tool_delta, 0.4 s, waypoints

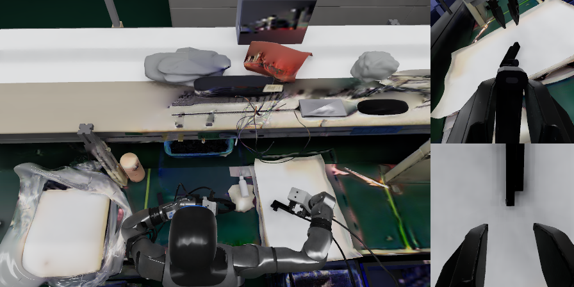R 340 1002 299, -20 97 11, 49 0 87, 33. L 69 949 297, 98 18 2, -7 46 -88, 20. Camera 1101, 1 86 51, 100 -1 0

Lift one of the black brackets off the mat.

R500500500500500500501 L499420528559522456480
